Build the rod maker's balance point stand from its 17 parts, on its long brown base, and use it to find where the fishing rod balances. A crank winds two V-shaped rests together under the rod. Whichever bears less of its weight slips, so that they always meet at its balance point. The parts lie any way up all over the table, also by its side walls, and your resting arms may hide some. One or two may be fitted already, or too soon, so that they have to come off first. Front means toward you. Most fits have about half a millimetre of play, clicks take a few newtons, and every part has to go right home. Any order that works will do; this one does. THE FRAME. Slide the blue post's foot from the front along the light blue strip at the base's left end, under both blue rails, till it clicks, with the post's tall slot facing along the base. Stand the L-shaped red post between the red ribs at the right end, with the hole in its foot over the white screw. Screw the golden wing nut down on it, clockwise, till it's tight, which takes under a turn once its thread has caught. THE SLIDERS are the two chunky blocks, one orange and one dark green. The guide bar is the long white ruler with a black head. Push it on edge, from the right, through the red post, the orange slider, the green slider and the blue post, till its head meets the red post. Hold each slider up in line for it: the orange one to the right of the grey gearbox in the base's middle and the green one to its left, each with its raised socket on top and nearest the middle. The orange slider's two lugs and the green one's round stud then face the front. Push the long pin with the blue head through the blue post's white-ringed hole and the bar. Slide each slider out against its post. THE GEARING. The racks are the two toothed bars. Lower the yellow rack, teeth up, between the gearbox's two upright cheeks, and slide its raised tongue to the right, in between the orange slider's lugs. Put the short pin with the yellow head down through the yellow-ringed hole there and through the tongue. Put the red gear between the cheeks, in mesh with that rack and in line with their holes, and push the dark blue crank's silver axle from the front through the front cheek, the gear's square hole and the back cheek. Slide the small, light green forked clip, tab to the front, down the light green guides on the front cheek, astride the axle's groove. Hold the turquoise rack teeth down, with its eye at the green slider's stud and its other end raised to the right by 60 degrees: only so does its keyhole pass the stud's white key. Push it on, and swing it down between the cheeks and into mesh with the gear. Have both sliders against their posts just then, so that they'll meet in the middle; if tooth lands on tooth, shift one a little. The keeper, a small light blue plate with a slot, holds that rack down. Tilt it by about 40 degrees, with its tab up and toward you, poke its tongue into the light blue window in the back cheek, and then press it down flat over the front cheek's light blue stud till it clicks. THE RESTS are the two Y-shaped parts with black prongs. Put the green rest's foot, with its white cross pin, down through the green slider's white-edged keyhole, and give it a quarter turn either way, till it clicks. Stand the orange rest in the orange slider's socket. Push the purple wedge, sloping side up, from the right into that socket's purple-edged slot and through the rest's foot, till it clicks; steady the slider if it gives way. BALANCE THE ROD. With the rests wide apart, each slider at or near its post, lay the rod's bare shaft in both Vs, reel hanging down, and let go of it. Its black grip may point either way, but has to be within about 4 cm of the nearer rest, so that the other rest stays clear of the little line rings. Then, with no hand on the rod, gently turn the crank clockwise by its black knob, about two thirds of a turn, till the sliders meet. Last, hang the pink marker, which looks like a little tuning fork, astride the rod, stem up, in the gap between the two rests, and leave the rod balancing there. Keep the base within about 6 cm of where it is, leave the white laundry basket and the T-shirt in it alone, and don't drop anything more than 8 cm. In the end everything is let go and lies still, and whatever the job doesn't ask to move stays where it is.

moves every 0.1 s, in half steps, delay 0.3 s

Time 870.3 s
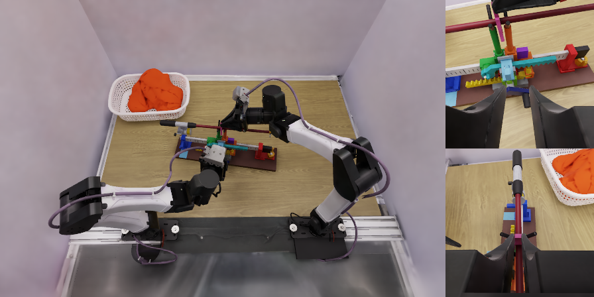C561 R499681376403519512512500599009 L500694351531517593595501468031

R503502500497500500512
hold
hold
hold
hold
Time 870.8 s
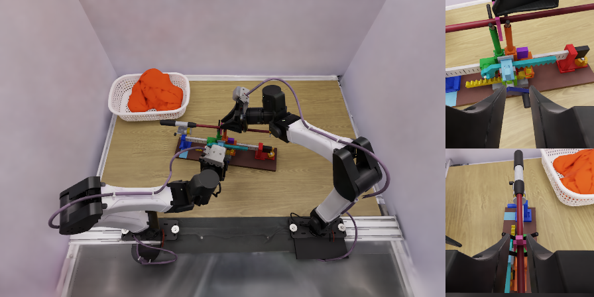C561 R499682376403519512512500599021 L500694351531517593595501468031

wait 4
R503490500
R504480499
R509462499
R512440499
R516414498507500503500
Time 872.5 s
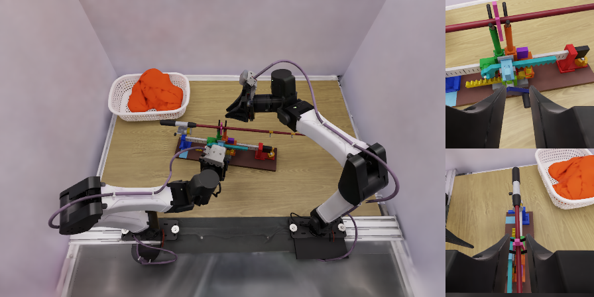C561 R504665377403520513514503599021 L500694351531517593595501468031

R505466489510498503500
R503464490512498504500
R504462492512498504500
R503464493512498504500
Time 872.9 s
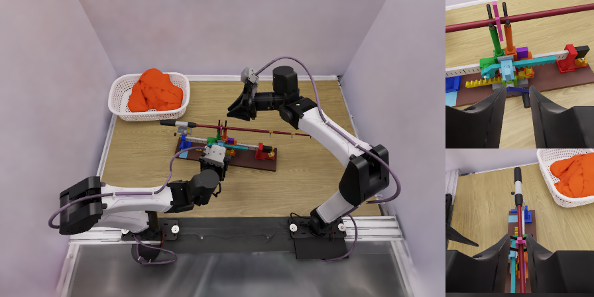C561 R505665377403522512514506599021 L500694351531517593595501468031

R499472496510498503500
R499488498
hold
R498508501
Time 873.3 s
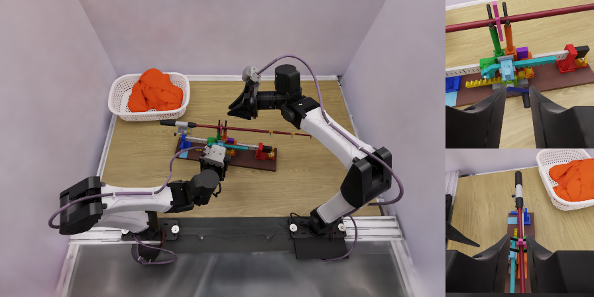C561 R505660376403519513513501599021 L500694351531517593595501468031

R498508501
R498506501
R498506501
R498506501
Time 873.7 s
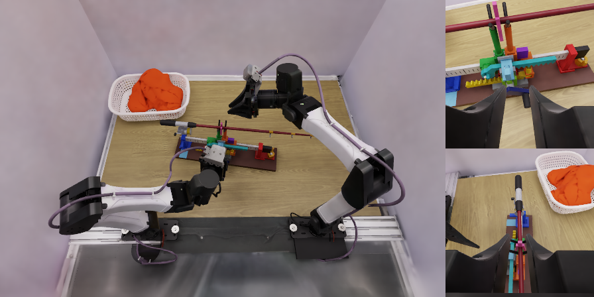C561 R505659375403519513513500599021 L500694351531517593595501468031

R498506501
R498506501
R500506503
R500506503
R500506503
R498506501
R498506501
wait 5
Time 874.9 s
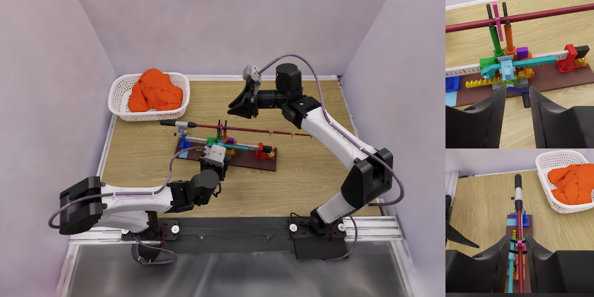C561 R505660376403519513513500599021 L500694351531517593595501468031

hold
hold
hold
hold
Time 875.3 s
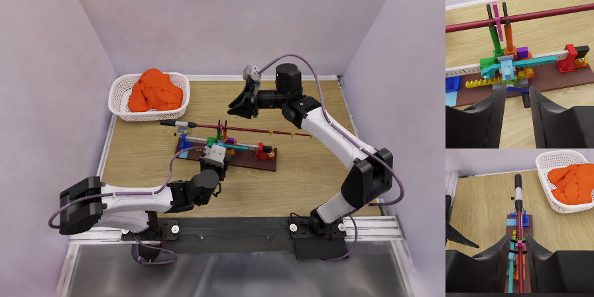C561 R505660376403519513513500599021 L500694351531517593595501468031

done
